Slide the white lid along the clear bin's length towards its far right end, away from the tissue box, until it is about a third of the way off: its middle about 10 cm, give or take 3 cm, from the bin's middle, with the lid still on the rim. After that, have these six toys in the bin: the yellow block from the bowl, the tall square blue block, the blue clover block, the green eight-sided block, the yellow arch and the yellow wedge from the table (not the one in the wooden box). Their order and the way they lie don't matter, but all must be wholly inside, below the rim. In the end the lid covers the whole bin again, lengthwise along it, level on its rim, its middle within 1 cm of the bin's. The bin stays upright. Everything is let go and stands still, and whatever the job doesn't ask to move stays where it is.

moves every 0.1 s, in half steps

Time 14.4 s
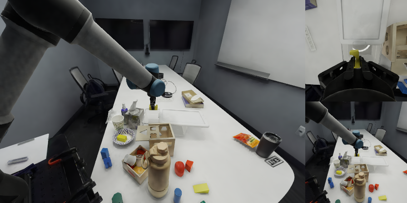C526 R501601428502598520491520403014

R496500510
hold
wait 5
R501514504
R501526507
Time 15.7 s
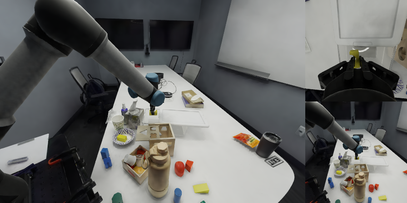C526 R501618432502598521491521403014

R501602521
R501588518
R501568516
R501562513
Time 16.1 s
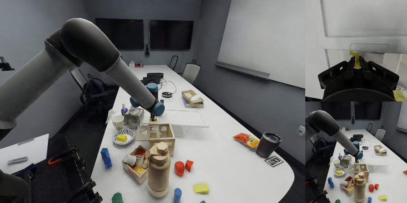C526 R502633436502598521491521403014

R501544507
R500534506
R500516503
R499508501
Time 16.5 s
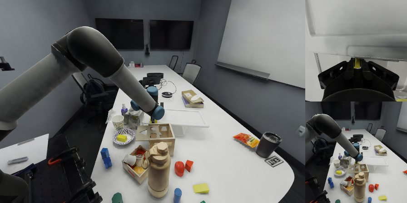C526 R502639437502598521491521403014

R500500500500500500517
R500500500500500500517
R500500497500500500517
R500500497500500500508
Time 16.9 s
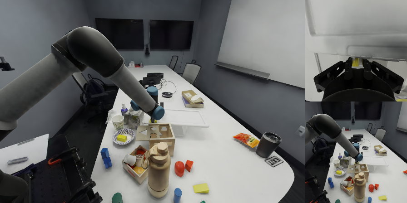C526 R502639436502598521491521403031

hold
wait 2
R500482497
R500468494
R499428482
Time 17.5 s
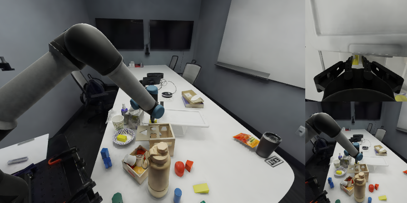C526 R501635436502598521491521403031

R497398472
R486376452499502501500
R476378439497504503500
R457392418494508503506
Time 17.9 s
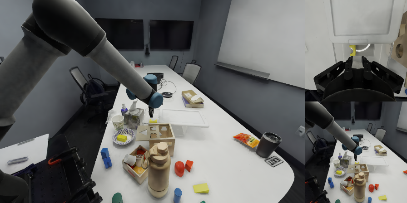C526 R498615427501598519489519402031

R447406405490512501506
R430422400487516501509
R422428403487516501500
R406440413486518503507
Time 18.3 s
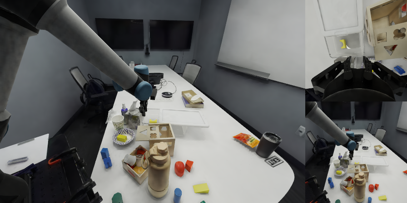C526 R485601409502599512480512403041

R397446420486518503500
R381462435486518503507
R371472445489516503500
R374504462490514501507
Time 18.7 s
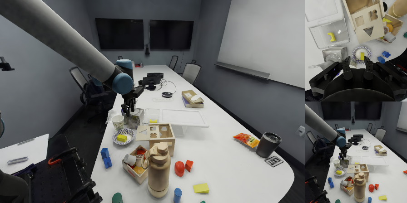C526 R463594397501600503469503405048

R383528473492512503500
R417576485496506501500
R442606490
R475616494
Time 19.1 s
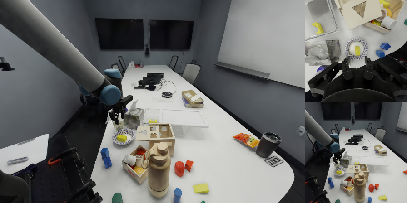C526 R449608395500600501465501406051

R486602497
R496570499
R496548499
R497520500
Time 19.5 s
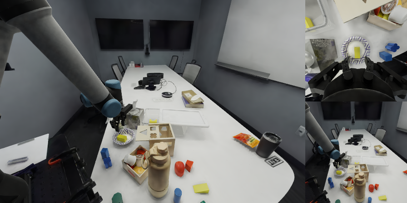C526 R448620394500600501465501406051

R496510499
hold
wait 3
R501510499
R504518499
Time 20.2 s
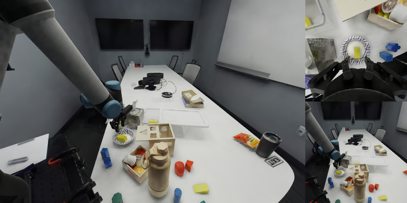C526 R448622394500600501465500406051

R513538496499496501500
R517554494499492501500
R517564494500494500500
R511562497
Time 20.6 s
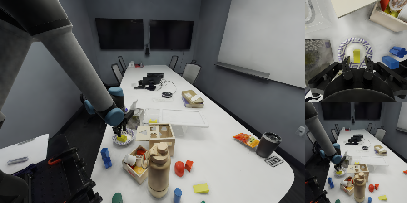C526 R450631394499600500469500405051

R507554499
R504548499
R503534500
R503524500
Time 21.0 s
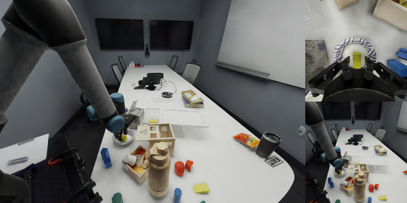C526 R451639393500600500468500405051

R503510500
R503504500
R504498501500500500460
R504496501500500500460
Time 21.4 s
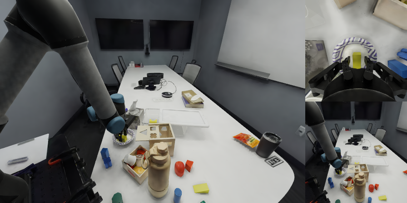C526 R451640393499600500468500405042

R503496500500500500460
R503494500500500500466
R503496500500500500473
R503496500500500500473
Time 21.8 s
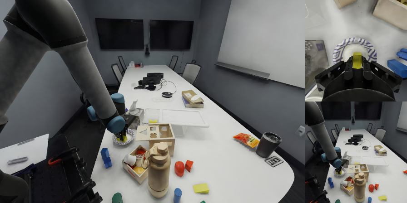C526 R451640393499600500468500405027

R503496500500500500473
R503496500
hold
hold
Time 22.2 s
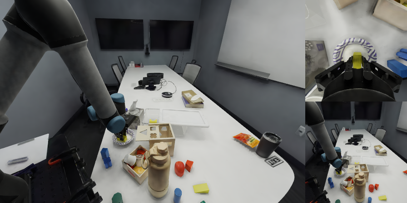C526 R451639393499600500468500405027

hold
R501480501
R501462501
R503416500
R503384500
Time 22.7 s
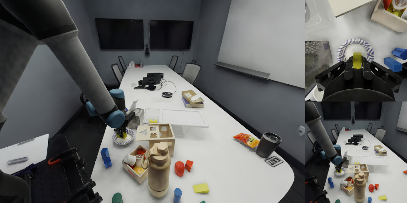C526 R451630394499600500468500405027

R520356503
R537356506500498500490
R576378511501494499490
R603402518501488499490
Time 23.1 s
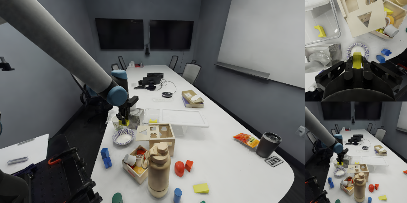C526 R461605395500600500471500404027

R627432534500484500490
R633444545499484499490
R629464569499484499490
R620472583500482500490
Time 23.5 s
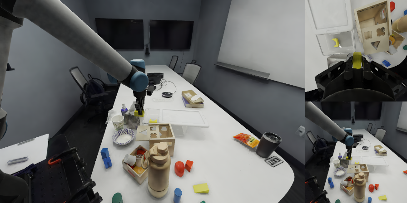C526 R485595405501600500481500402027

R603488606499482501490
R591496616499484501490
R568524607499490501490
R551542590499492501490
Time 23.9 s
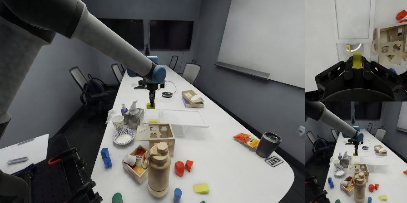C526 R501594425500600500490500401027

R524552552
R509546525
R497530503
R497518503
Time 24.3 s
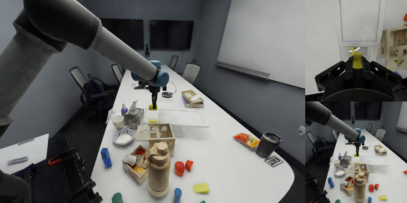C526 R504600429500600500491500400027

R496508501
R496508501
R496508501
R496508501
R496506501
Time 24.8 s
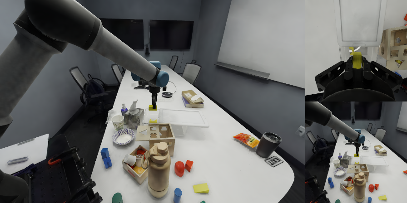C526 R504601430500600500491500400027

R497504500
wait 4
R500512500
R500524500
R500556500
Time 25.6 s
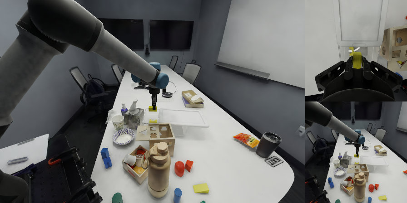C526 R504604430500600499491500400027

R500580500
R500602500
R499606499
R497594500
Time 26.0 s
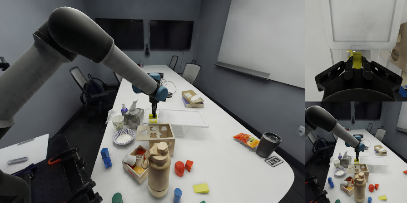C526 R504622430500600500491500400027

R497578500
R500562500
R500556500
R501540501
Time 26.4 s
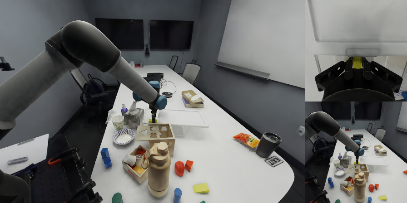C526 R503634429500600499491499400027

R501528501
R504512501
R504504501
R504498501501502499515
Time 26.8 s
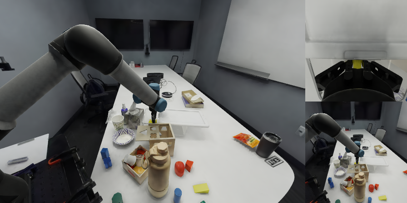C526 R503636430500600499491499400027

R501496501501502499515
R503496500500500500515
R503496500500500500508
R501496501
